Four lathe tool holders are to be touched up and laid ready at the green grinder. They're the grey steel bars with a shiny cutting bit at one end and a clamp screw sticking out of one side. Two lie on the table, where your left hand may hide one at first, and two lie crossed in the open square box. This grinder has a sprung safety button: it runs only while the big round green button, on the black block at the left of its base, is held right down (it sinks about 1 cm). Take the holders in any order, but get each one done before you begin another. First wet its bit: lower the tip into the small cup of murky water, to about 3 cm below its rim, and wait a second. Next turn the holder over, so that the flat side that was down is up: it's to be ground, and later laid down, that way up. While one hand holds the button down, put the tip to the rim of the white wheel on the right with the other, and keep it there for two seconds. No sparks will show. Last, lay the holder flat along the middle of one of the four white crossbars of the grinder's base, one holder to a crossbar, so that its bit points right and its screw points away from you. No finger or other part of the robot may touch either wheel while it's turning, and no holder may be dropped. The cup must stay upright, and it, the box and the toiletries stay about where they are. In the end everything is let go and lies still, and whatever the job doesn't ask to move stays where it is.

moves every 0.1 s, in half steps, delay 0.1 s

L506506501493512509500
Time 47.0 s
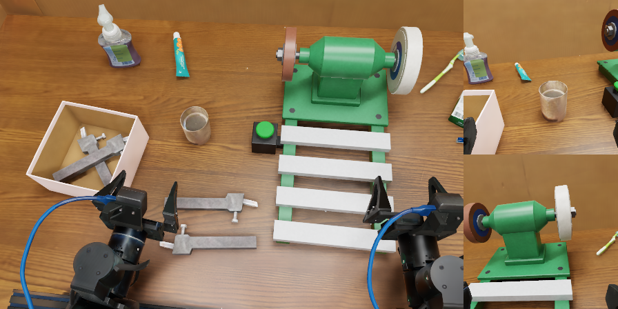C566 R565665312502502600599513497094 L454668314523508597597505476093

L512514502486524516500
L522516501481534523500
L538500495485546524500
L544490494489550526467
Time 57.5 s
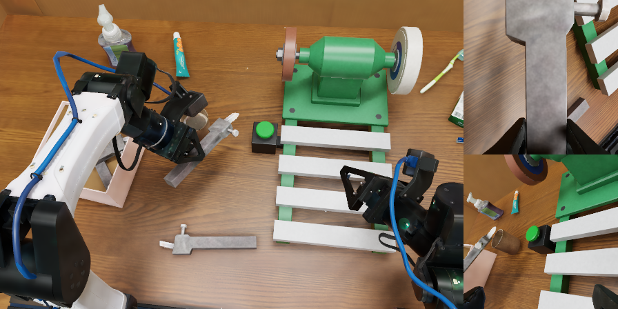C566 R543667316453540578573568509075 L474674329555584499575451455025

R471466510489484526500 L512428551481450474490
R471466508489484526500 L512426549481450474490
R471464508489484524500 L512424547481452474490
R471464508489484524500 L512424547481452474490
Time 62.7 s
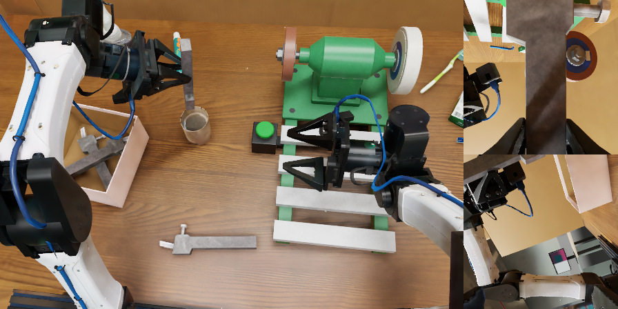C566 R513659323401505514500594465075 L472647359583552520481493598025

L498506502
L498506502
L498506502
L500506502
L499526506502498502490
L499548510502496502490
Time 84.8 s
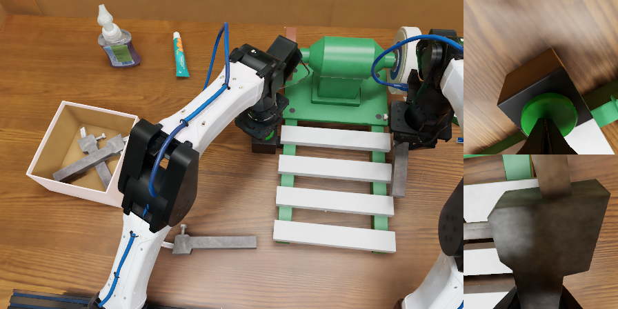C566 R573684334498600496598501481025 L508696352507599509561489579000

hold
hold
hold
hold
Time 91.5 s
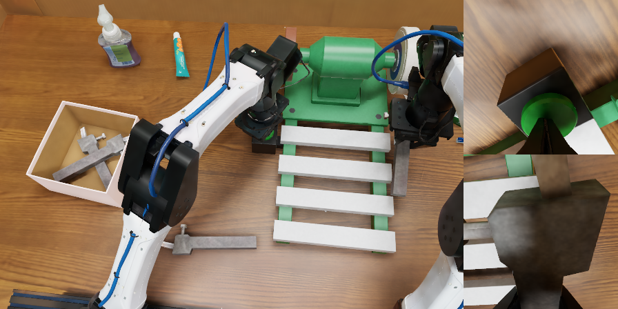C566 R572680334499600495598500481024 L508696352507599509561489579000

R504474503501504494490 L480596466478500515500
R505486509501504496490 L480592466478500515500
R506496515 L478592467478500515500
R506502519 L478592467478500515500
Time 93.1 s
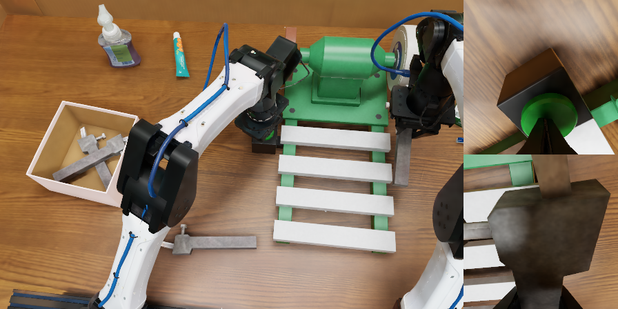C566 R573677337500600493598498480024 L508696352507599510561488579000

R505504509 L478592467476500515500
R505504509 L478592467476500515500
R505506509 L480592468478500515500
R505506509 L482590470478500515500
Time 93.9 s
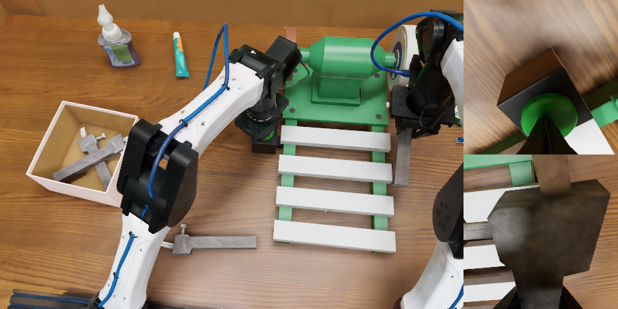C566 R573677337500600493598498480024 L508696352507599510561488579000

R505504509 L480592470478500515500
R505504509 L480592470478500515500
R505504509 L482590470478500515500
R505504509 L482590470478500515500
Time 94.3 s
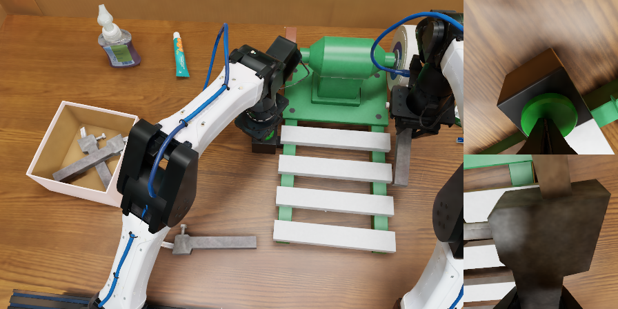C566 R573677337500600493598498480024 L508696352507599510561488579000

R505504509 L480590470478500515500
R502504488502506498490 L480590470478500515500
R500504466502512500490 L480592470478500515500
R490506437500526500490 L488566481485500510500
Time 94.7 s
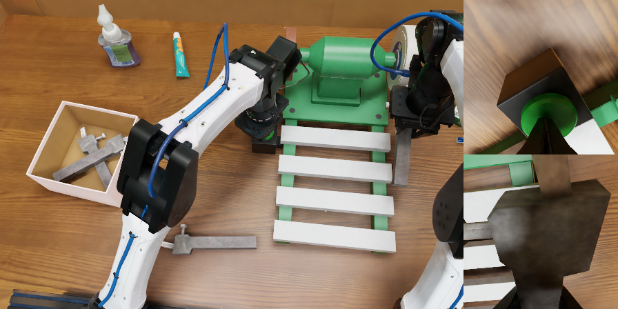C566 R573678337500600494598498479024 L508696352507599510561488579000

R483500411496538502490 L495540493493500505500
R484486421497532504490 L495540491491500505500
R475478429499534506490 L497514494494500503500
R463482434499538506490 L504486501500500500500
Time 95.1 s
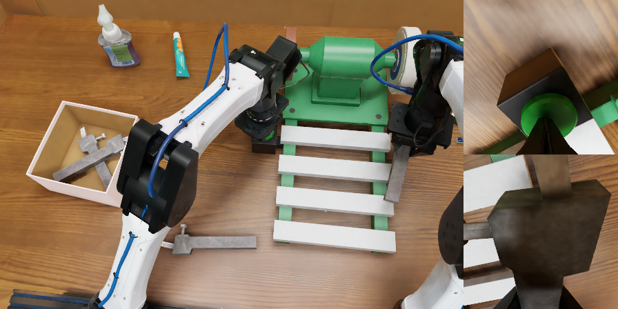C566 R572680329500600493593497463024 L508696352507599510561488579000

R464488438497534506490 L507482505
R460490442497534508490 L498456496502508498500
R461490444499538510490 L490430487502516498500
R463490444497536510490 L490416485504520498500
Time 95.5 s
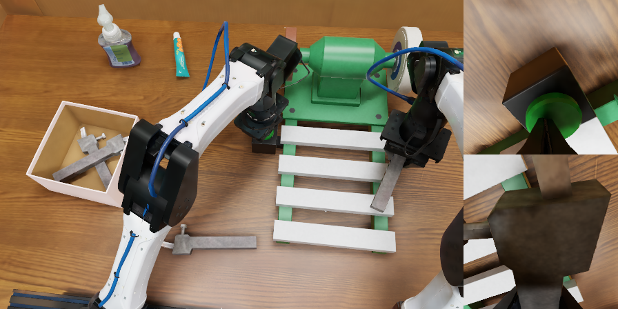C566 R567681323498600491586497448024 L506695350504600505563494578000

R454490439497542510490 L494392485509532495500
R450494436495548511490 L494372485513542490500
R459494445495538511490 L506376501520536485500
R459494445495540511490 L506378501522540481540
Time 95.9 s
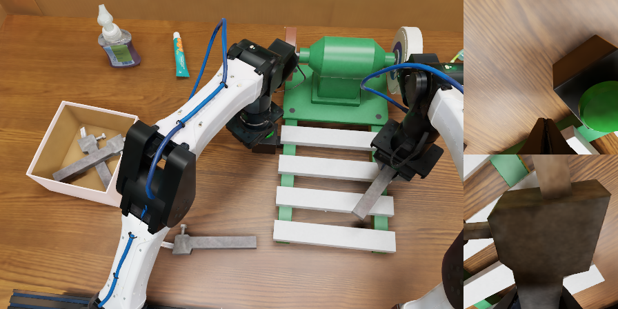C566 R561681317495599491574498433024 L502690343500600497574502567000

R456496441495544511490 L501390490520546483540
R447498430494550513490 L491404477514552486540
R443496429496556515490 L486416468513556488519
R445498428494558515490 L483428464511558491509
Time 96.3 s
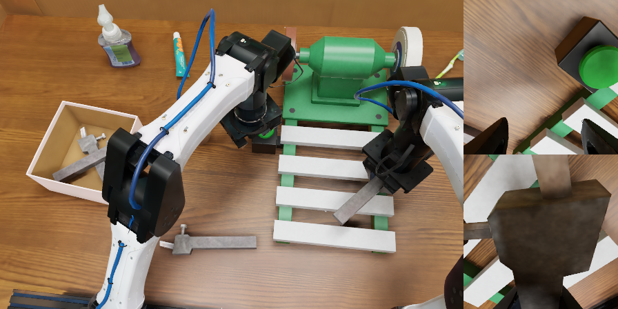C566 R555681312491599492558499419024 L500682339501600498587500548057

R445500428492560515490 L483434464509560491500
R445504430490560513490 L483438464509560491500
R445506430490560513490 L483440464511560491500
R449512430490560513490 L483442462511560491500
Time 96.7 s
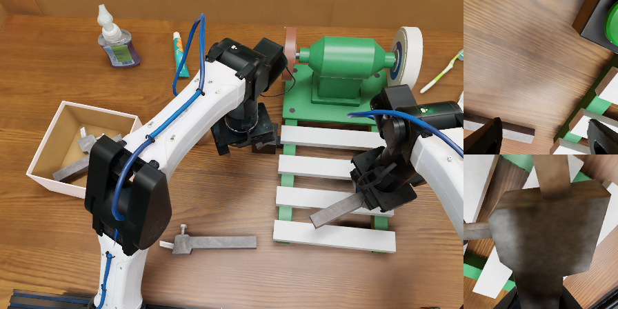C566 R547682305486599495534500406024 L495681331499600493597502522057

R453516429490560515490 L483442464511560491500
R459534435488560516490 L483444464511560491500
R464552440486560516490 L483448464511560491500
R478572450485552512490 L486450466511558491500
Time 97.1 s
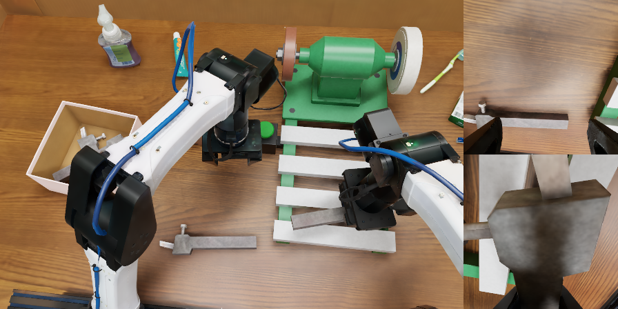C566 R540687300481598501507502400024 L490680324497599490600502495057

R488582455485542510490 L490450467511556491500
R495566460485530508490 L495452476513546490500
R497538460487518508490 L493454475513546492500
R495518464489510507490 L486454471511550493500
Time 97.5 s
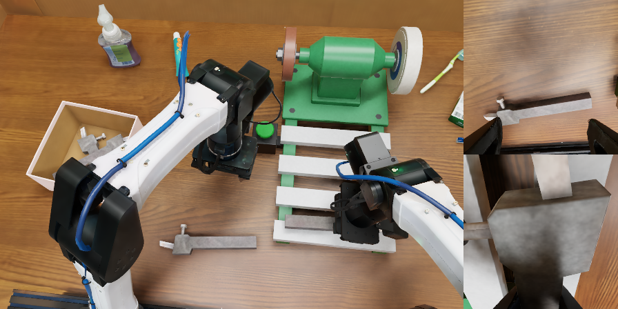C566 R540697299479598502489500401024 L487679318496599488596501472057

R496512468491504507490 L482454466511556495500
R496510468491502507490 L480456466513558494500
R496510468491500505490 L480458466513560494500
R496510468491500505490 L480458468513560494500
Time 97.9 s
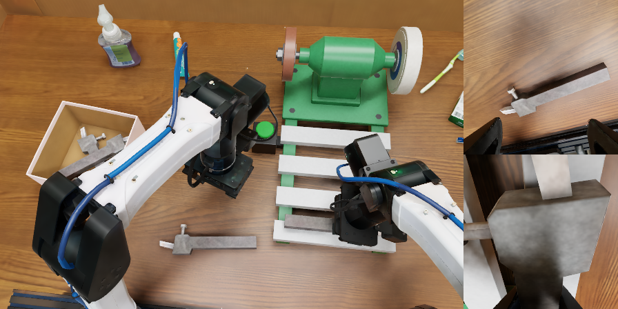C566 R539697298478598502488499401024 L483678311493599487587500451057

R497506476495500505490 L480460468511560495500
R496500484 L480462466511560495500
R499498490 L480466468511562495500
R499498496 L480468468511562495500
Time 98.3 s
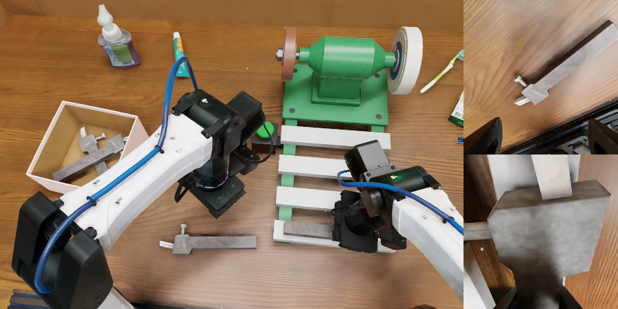C566 R539698295476597500487496401024 L478677303488599487567498426057

L480472470509560495500
L480476470509560495500
L483484474509560495500
L485492476509560495500
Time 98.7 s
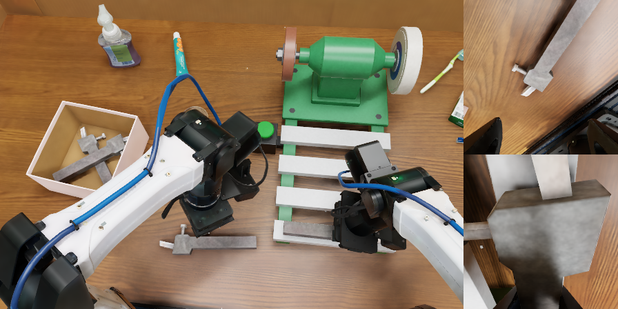C566 R539698295476597500487496401024 L474677297484598488546497411057

L488512485509560495500
L495528495511558493500
L500516502511544493500
L503510506511532493500
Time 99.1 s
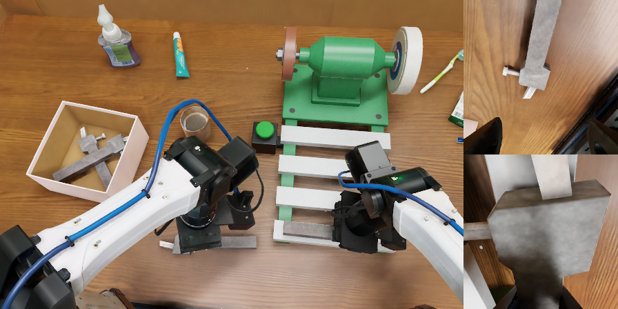C566 R539698295476597500487496401024 L470684292480597490520494402057

L510508513513524490500
L510512513513520490500
L512508515511516491500
L512502515511514493500
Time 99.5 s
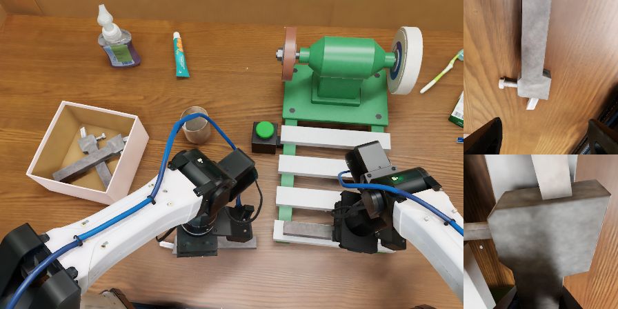C566 R539698295476597500487496401024 L469690291480598492509494401057

L512498515511512493500
L512500515511510493500
L512500515509510493500
L512500515509510493500
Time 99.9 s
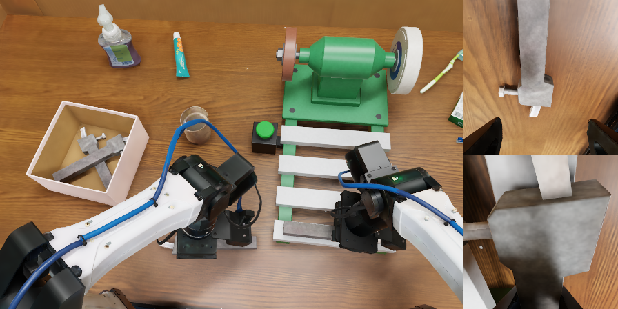C566 R539698295476597500487496401024 L469693292480598493505494400057

L514500514509508493500
L514494514509506493500
L514488514511504493500
L514486516511504493500
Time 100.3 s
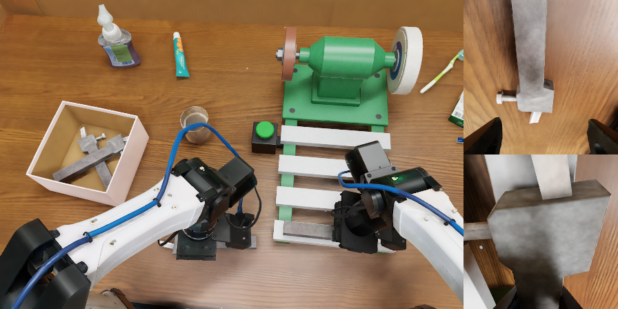C566 R539698295476597500487496401024 L469695291479598493503493400057

L514484516511504493500
L514484516511504493500
L516484516511504493500
L514484514509502493500
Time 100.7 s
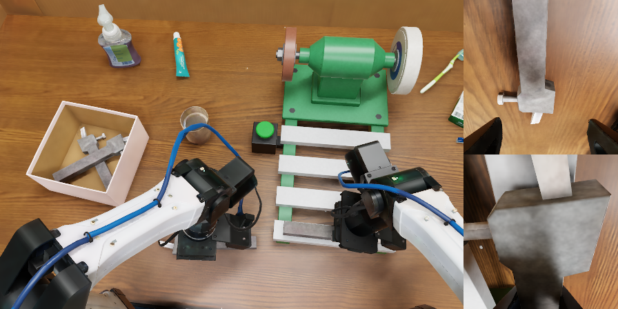C566 R539698295476597500487496401024 L469695292479598494502494400057

L512484513509502493500
L509484511507502493500
L509488509505500495500
L507492507
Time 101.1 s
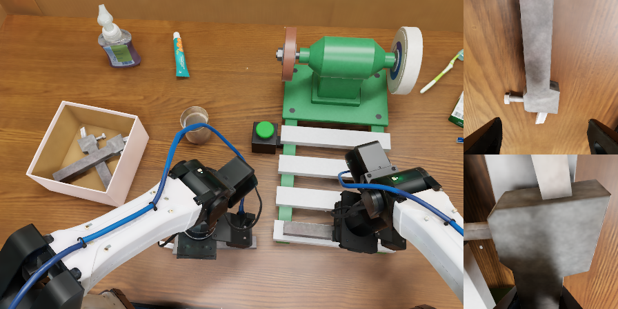C566 R539698295476597500487496401024 L470694293482598497501497400057

L504496503
hold
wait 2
R500506500 L498526498
R500512500498500500490 L495550495502500498500
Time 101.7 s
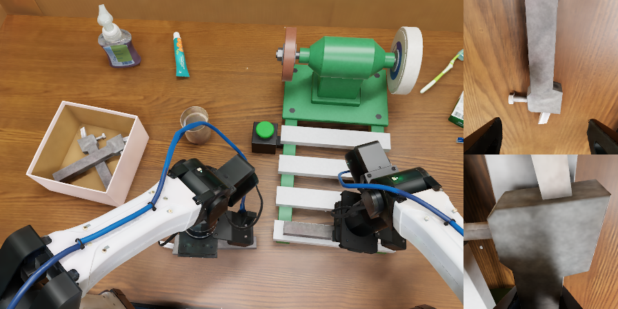C566 R539698295476597499487496401024 L472694294484599500500500400057

R500512498 L486550486
R498514502 L475556477491502509500
R498516502496498502490 L482558482493502507500
R498518500 L479562480491500509500
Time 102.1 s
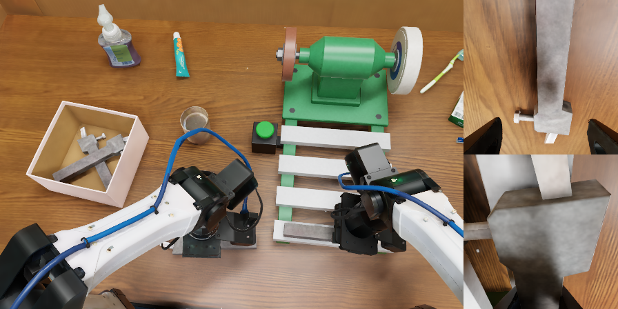C566 R539699295476597499487496401024 L473700295488599503500503400057

R498516500 L477552477489500511500
R496512501 L477546479491500509500
R498510500 L479542480493500509500
R498510500 L477542479491502509500
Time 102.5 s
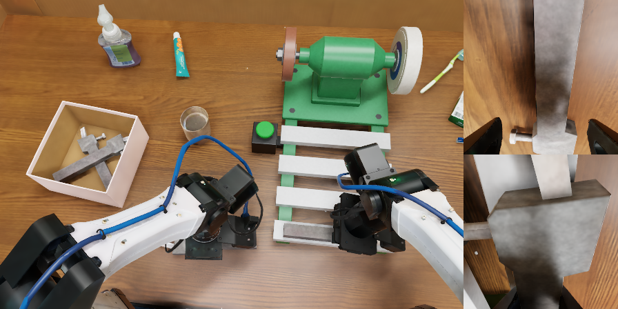C566 R539700295476597499488496401024 L473705295487599503500503400057

R498510500 L479540480491502509500
R498510500 L479536480491500509500
R500510498 L482530484491500509500
R500510498 L484524488491500509500
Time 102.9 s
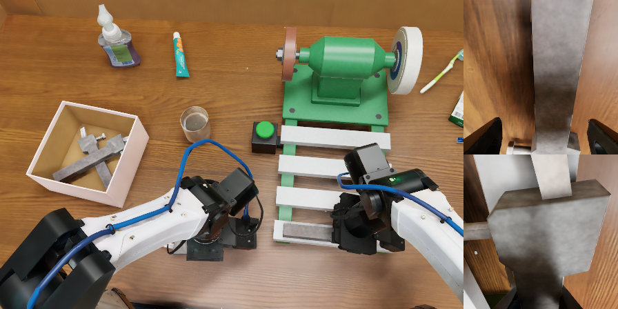C566 R539700295476597498488495401024 L473708295487599503500503400057

R500510498 L487522490491500509500
R500508498496500501531 L487518492493500507500
R500508498496500501531 L489514493495500505500
R500508498498500500523 L491512493495500505500
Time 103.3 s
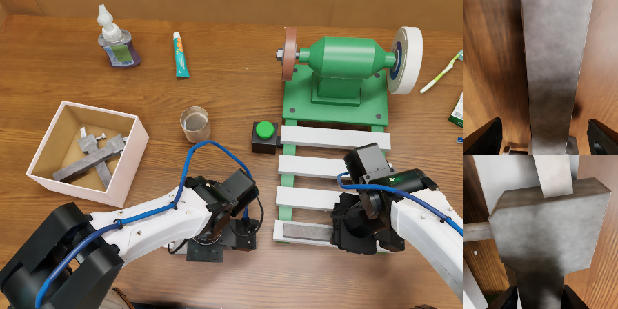C566 R538701295475597498488495401042 L472709295485599501500501400057

R502504500 L491512493495500505500
R504504498 L491512493495500505500
R504502498 L491508495
L493506495
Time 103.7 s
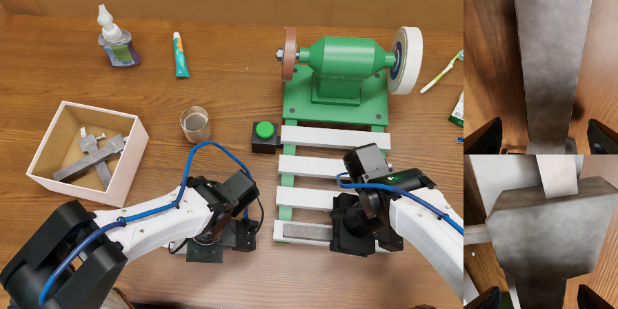C566 R538701295475597497488494401054 L472710294484599500500500400057

L496504497
L495504495
L496502497
L498502496
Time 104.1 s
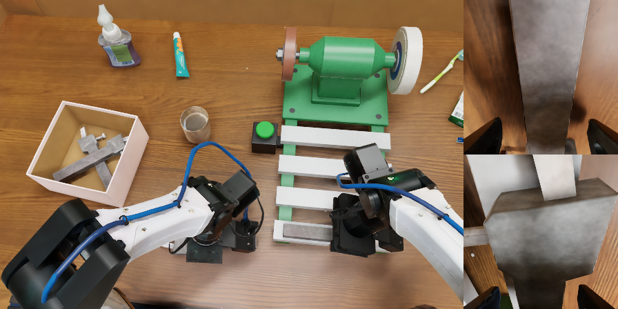C566 R538701295475597497488494401054 L471710294483599499499499400057

L498502496
L498502496
L498502496
L498502496
L498502496
L498502496
L498502496
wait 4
L500500500500500500460
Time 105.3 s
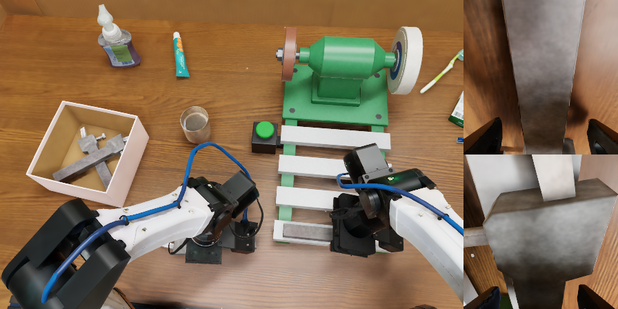C566 R538701295475597497488494401054 L471711294483599499499499400057

L500500500500500500460
L500500500500500500464
L500500500500500500476
L500500500500500500476
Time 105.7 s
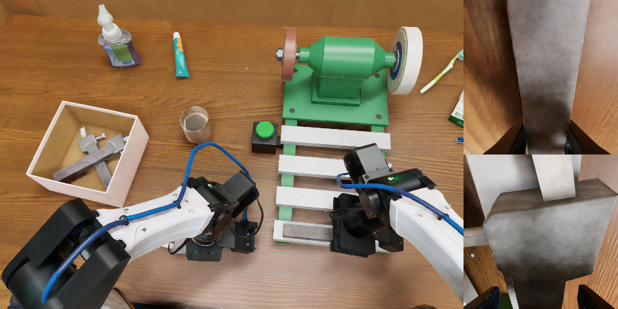C566 R538701295475597497488494401054 L471711294483598499499499400024

L500500500500500500476
R499472504504496503500 L514482512503500496490
R497444510509494507500 L525466525507500491490
R492408513520486516500 L528432527508500487490
R483382522532480526500 L528400529512500482490
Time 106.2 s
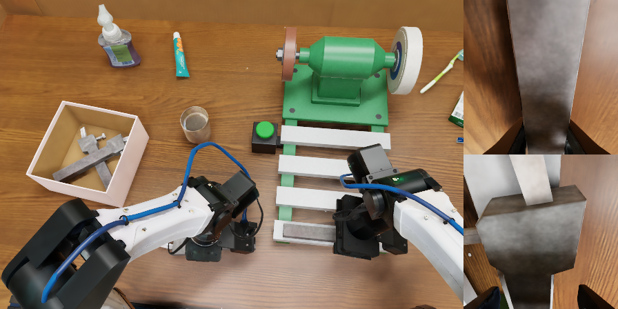C566 R539696293474596498489495401054 L471709293481598497499497400024

R473384524536474532500 L529370535514500470490
R465396525539468535500 L528354543517500460490
R459410523539466535520 L518364562514500450490
R454414522539466535520 L512380577509502442490
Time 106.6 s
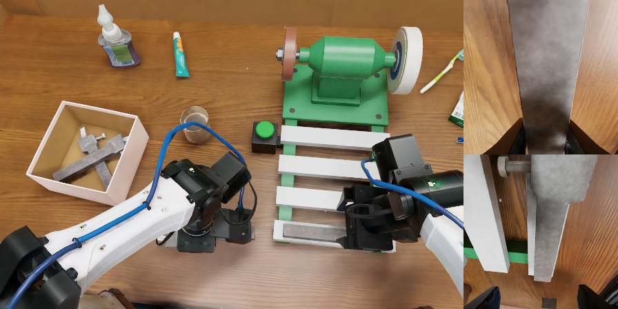C566 R537682296459591511499511401064 L470691297493600499502500400024

R456420520537468534510 L513400585507506445490
R458426517532470530500 L520410582509512446490
R464434517530474527500 L530418575512514452490
R464434519532476526500 L530422575512514452490
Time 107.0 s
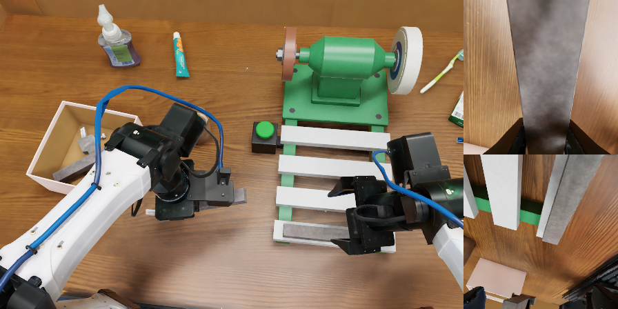C566 R532675297446583515507523403074 L468682307512599500505499400024

R464432521534476528500 L528422577510512452490
R466434520532476526500 L526422575512510452490
R468432518532476526500 L528418579514508452490
R468430518534476528500 L528414581514508450490
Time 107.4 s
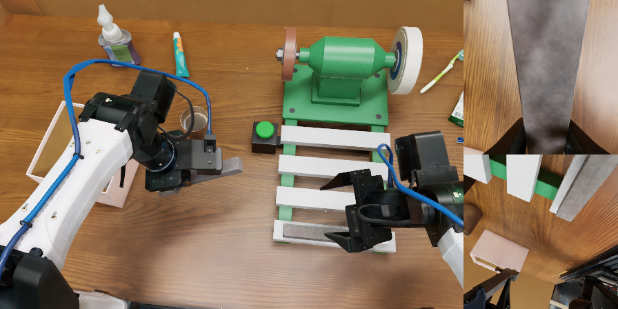C566 R528668299435573519513536408074 L468675320531595500504499400024

R468432518534478526500 L528416579514508450490
R468432516534476528500 L528412579516508450490
R468432514534476528500 L528408579518508447490
R470434514534478526500 L528408577518506449490
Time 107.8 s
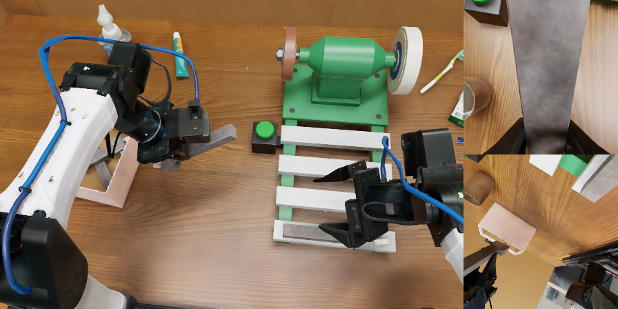C566 R525662301425562522516549414074 L468669331547588501504499400024

R469434512532476526500 L528404577518506447490
R471432510532476528500 L528402577517506445490
R473436509532478526500 L526404575520506447490
R471434512532476528500 L524402576519504445490
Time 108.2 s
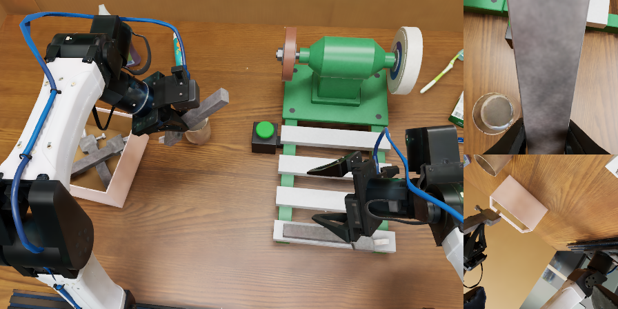C566 R521656302417550523517562423074 L468662343561579503505500400024

R471434510532474530500 L524400578519504441490
R475442507528476527500 L525408567520504447490
R472440505530476528500 L522424562519504443490
R471434508532474532500 L521434558519504439490
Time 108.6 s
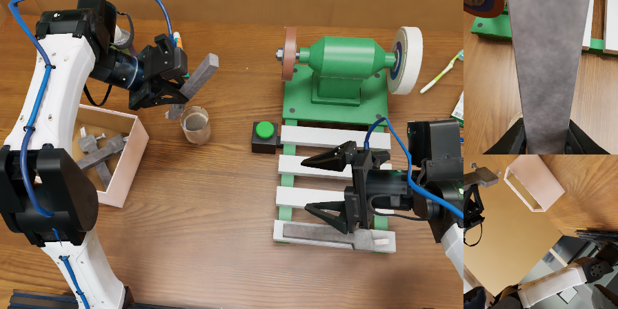C566 R518649305410537521515574435074 L469658354574567505506501400024

R472440502528474531500 L519456542517504443490
R473456495517474526500 L518468528518502451490
R477468491511478523500 L519470508515504460490
R481476490506480519500 L518472498512504464490
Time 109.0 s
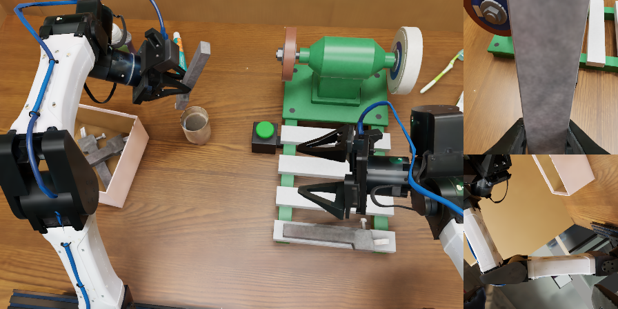C566 R515642307404522518510586450074 L470663360584554507507503400024

R482480488502482516500 L516466498512502468490
R485486490500486512500 L512458498512502470490
R485486490502486512500 L510446499511502474490
R483486490502484512500 L510438503513502476490
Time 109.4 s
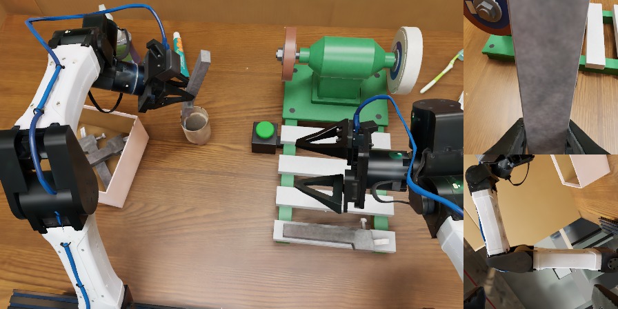C566 R515639308403517516508588454074 L470666359586551507506502400024

R481484490504482514500 L510438503513502476490
R481484490504482514500 L508438503513502478490
R482488488498482512500 L508438503513502478490
R486494488493486509500 L508442503512502480490
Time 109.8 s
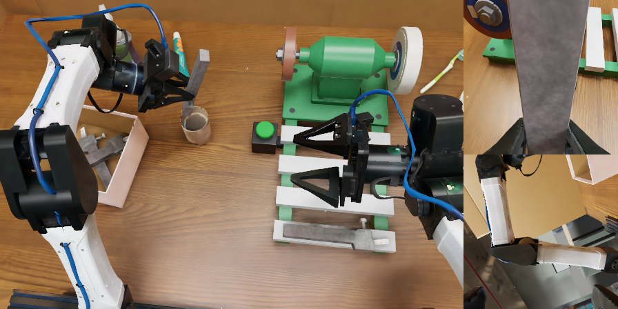C566 R513636308401511513505592461074 L471666359587549507506503400024

R488498487491488507500 L508446503512502482490
R488500487493490505500 L508452503510500487490
R488500487492490503500 L506462501509500491490
R491500489494492503500 L504472499507500495490
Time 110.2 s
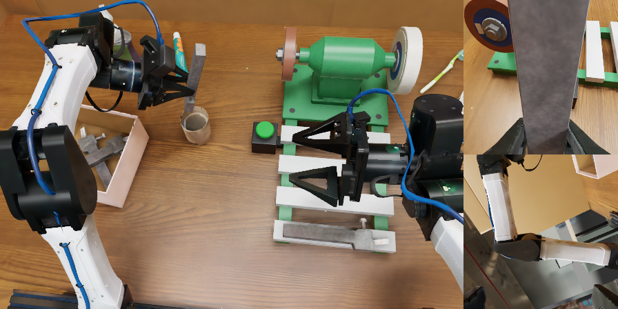C566 R513636308401508511503592460074 L471661360590542508506506400024

R491498489496492502500 L502482500
R493500493498494502500 L500492502
R496500497
hold
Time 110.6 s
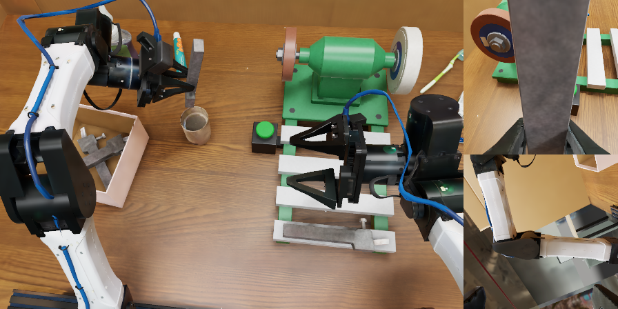C566 R512635307401507508504591459074 L472659360591541509506508400024

hold
hold
hold
hold
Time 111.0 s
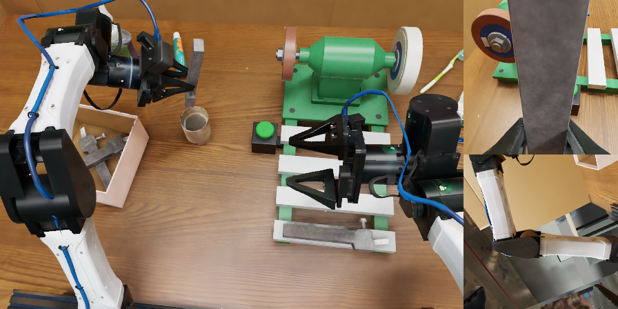C566 R512636307401507507504591459074 L472658360591541509506508401024

hold
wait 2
L500532500
L500560502502500502490
L501560494
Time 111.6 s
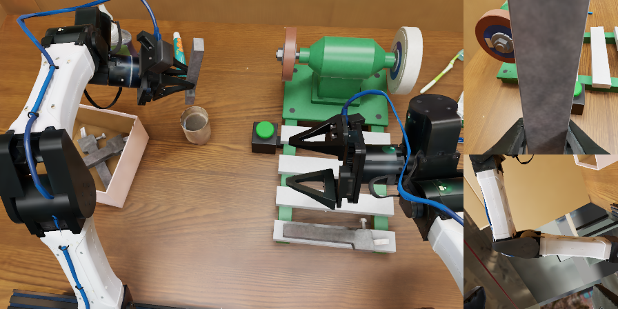C566 R512636307401507507504591459074 L472659361591540511506512401024

L500570486488500500490
L501568490490500499490
L500574488490500499490
L502570488488500498490
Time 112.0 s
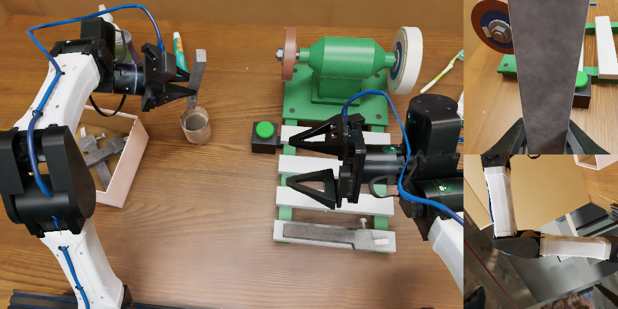C566 R512636307401507507504591459074 L472667362591541512506515401024

L502568486486500498490
L500564488486500498490
L500562488484500498490
L500562488484500498490
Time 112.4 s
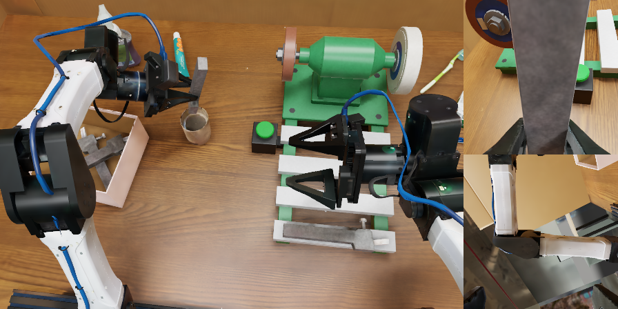C566 R512636307401507507504591459074 L472670361591541513507516402024

L500566488484500498490
L500568488484500498490
L500570488482500498490
L500566486482500498490
